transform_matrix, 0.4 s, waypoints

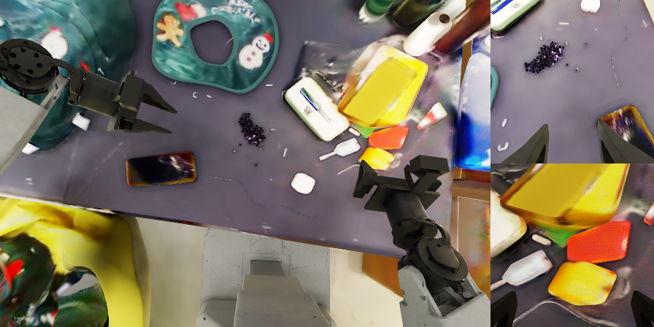R 373 -212 68, 76 -7 -64, -11 -99 -2, 88. L 451 226 123, -16 -75 -64, -98 21 0, 40. Camera 313 63 583, 12 3 -99, 2 -100 -3
right matrix: 0.636 -0.111 0.764 0.373 -0.086 -0.994 -0.073 -0.212 0.767 -0.019 -0.641 0.068; gripper: 0.088
left matrix: -0.131 -0.978 -0.163 0.451 -0.631 0.210 -0.747 0.226 0.765 0.005 -0.644 0.123; gripper: 0.040

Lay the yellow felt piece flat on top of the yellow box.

right matrix: 0.641 0.053 0.765 0.376 0.035 -0.999 0.039 -0.221 0.766 0.002 -0.642 0.059; gripper: 0.089
